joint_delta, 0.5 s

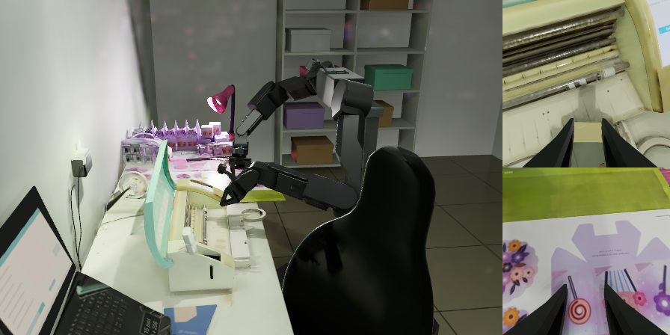R joints -54 55 95 -82 -32 37 -9, 366 -214 19, 9 73 -68, 100 -7 6, 38. L joints 14 -36 -26 106 37 10 -58, 450 224 105, 64 -23 -73, -34 -94 0, 28. Camera 502 1789 805, -9 -94 -34, -100 9 0

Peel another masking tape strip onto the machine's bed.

R506501506511501500504501 L475460562425539449544495
